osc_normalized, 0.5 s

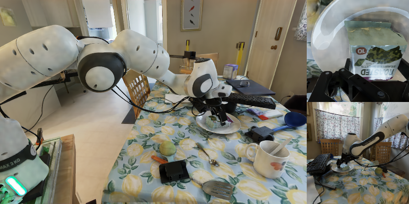R 854 -48 31, 33 -10 -94, 28 96 -1, 88. Camera 289 -526 482, 35 83 -43, 91 -41 -6

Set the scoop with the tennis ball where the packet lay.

[-0.310, -0.123, 0.192, 0.070, 0.044, -0.305, -1.00]
